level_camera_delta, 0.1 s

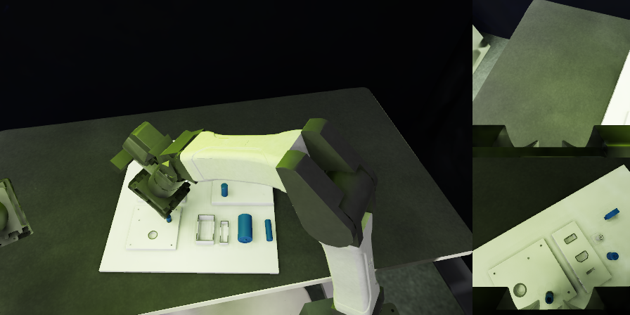R -149 641 394, -42 87 26, 52 0 85, 30. L -390 545 283, -32 76 57, 87 0 49, 31. Camera 703, 0 76 65, 100 0 0

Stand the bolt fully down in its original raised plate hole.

R499511496501501501499 L500500500500500500499
